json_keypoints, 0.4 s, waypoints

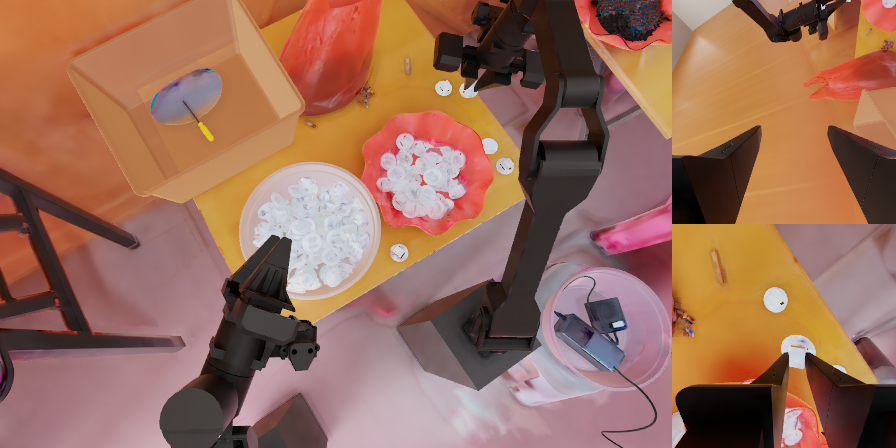R 375 -452 87, 6 12 -99, -65 -75 -13, 12. L 258 -2 299, 58 -80 13, 39 14 -91, 60. Camera 131 -5 796, 22 -13 -97, -54 -84 -1
{"right": {"points": [367.6, -466.6, 206.3, 385.4, -439.7, 89.6, 364.7, -463.8, 85.3]}, "left": {"points": [187.6, 93.9, 283.2, 273.3, 3.3, 263.0, 242.1, -7.5, 335.3]}}

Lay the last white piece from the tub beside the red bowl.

{"right": {"points": [367.7, -466.5, 181.8, 381.7, -444.4, 64.3, 368.8, -459.4, 61.6]}, "left": {"points": [187.5, 93.8, 283.0, 273.4, 3.3, 263.1, 242.1, -7.5, 335.3]}}
